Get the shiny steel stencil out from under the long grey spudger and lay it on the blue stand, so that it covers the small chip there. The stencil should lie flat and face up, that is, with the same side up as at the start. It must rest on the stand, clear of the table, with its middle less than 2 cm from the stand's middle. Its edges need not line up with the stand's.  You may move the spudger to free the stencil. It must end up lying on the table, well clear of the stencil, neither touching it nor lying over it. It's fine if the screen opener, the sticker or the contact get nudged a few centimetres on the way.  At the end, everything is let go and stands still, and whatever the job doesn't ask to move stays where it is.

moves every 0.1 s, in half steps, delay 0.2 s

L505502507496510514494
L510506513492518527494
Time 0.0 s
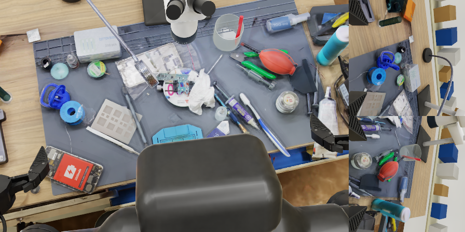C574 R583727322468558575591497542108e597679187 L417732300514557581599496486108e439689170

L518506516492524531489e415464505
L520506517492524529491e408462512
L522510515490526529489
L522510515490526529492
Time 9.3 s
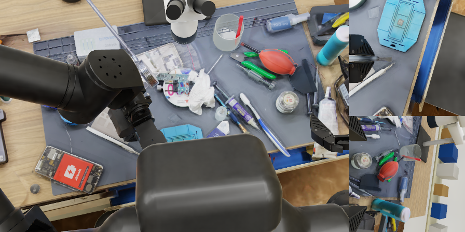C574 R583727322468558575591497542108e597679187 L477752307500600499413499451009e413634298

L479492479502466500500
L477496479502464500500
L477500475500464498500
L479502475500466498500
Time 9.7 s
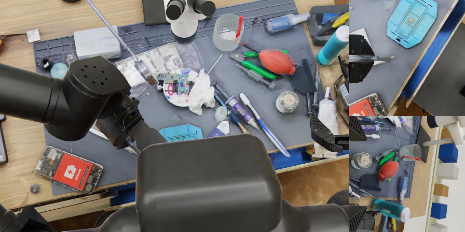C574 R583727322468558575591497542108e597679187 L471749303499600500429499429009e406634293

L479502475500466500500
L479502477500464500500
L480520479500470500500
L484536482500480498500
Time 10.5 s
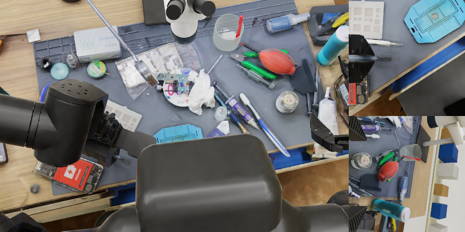C574 R583727322468558575591497542108e597679187 L463755296500600500462500407009e396646287

L495524495
L494518497
L496514498500498500500
L498512498
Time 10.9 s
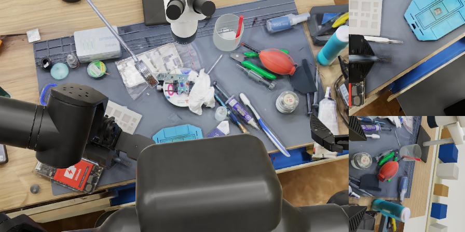C574 R583727322468558575591497542108e597679187 L462759295500600500463500407009e396648287

L498512498
L498512500
L498512500
L498510500
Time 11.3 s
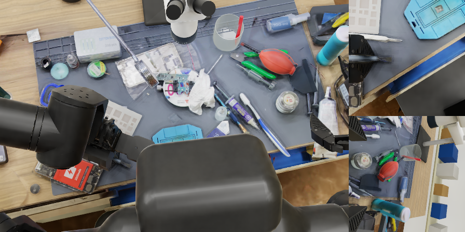C574 R583727322468558575591497542108e597679187 L462761295500600500464500407009e396650288

L500506500500500500514
L500504500500500500511
L500502498500500500509
hold
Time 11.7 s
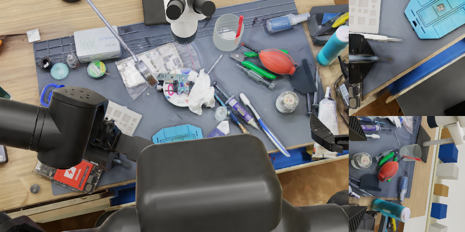C574 R583727322468558575591497542108e597679187 L462762295500600500464500407011e396651288

hold
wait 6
L499496510500500500505
L498492518500502500505
L494492548502504500513
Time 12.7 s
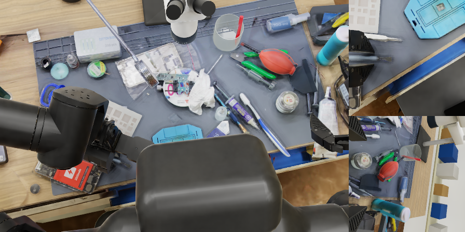C574 R583727322468558575591497542108e597679187 L462763295500600499464500407020e396650288

L489494567502506500511
L488494561502504502507
L489500557500504502508
L492504560500506500506
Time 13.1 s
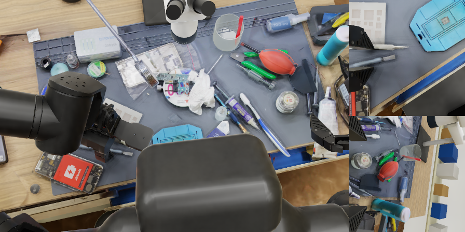C574 R583727322468558575591497542108e597679187 L461761303500600500461500408032e397647288

L488506561502502500505
L488506543
L487512535
L493514525
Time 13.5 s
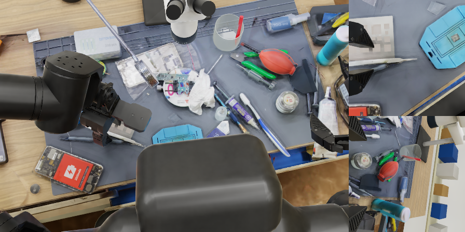C574 R583727322468558575591497542108e597679187 L460762313501600499458499409040e399645290

L495514520
L494514517502502500500
L492516513
L500500500500500500500
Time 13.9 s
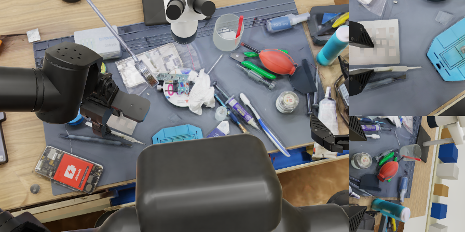C574 R583727322468558575591497542108e597679187 L460763318501600500458500409040e400646291

L500500500
L499504508
L499500504
hold
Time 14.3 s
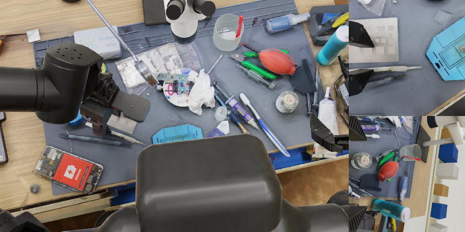C574 R583727322468558575591497542108e597679187 L460763318501600500458500409040e400646291

hold
L500492502
L500482502
L503482490502496500494
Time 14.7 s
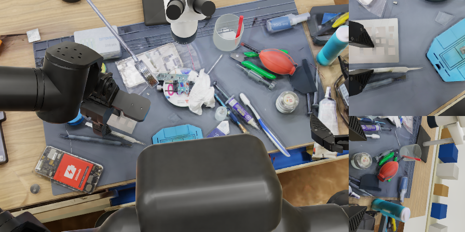C574 R583727322468558575591497542108e597679187 L460763318501600500458500409040e400646291

L504488482502492500494
L505492478502492500488
L504496488502496500488
L506500489500500498488
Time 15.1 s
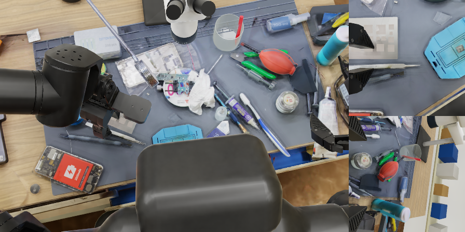C574 R583727322468558575591497542108e597679187 L460760316500600500461500408035e399645290

L503500490500500498491
L501500490500500500495
L501500490
L501502490
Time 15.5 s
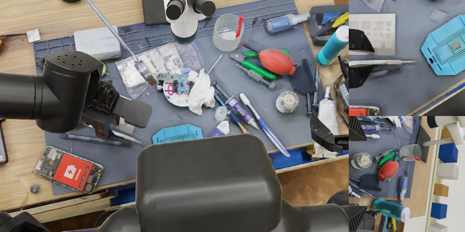C574 R583727322468558575591497542108e597679187 L461760314501600501462501408022e399645290

L503502490
L501500492
hold
hold
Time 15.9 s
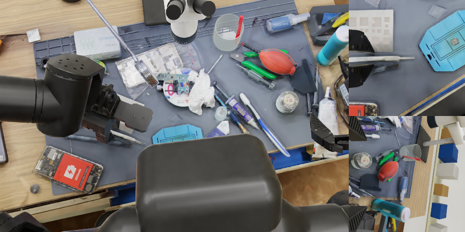C574 R583727322468558575591497542108e597679187 L461760312500600501462501408021e398646290

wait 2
L496500503500498500495
L494502503500500500495
L489502505
L490502503
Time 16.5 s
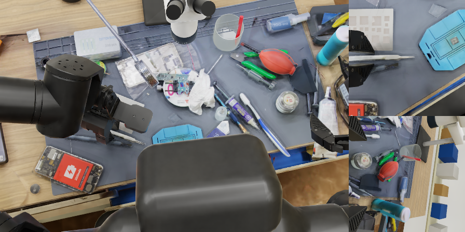C574 R583727322468558575591497542108e597679187 L461760311500600501462501407018e398646289

L494506503
L496508501
L498508498
L500510498
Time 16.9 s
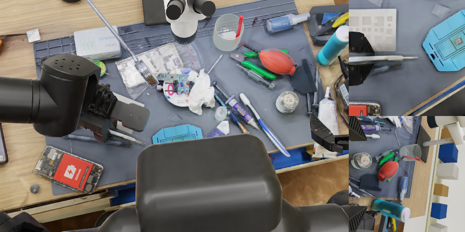C574 R583727322468558575591497542108e597679187 L459761312500600501462501408016e397646289

L500512500
L498508500
L500504498500500500494
L500502498500500500494
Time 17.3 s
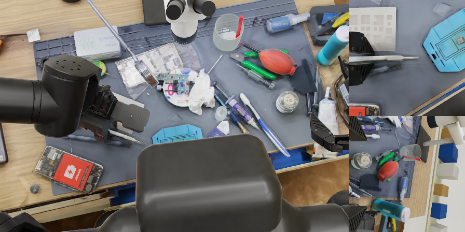C574 R583727322468558575591497542108e597679187 L459762312500600501462501407016e398647289

L500502498500500500492
L500502498500500500493
L499502494498504500494
L499502490498506500495
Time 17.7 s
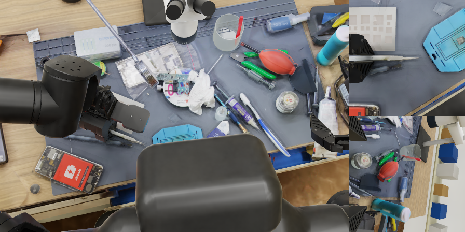C574 R583727322468558575591497542108e597679187 L459763312500600501462501407010e398647289

L498502488500506500495
L500500500500500500504
L500500500500500500500
hold
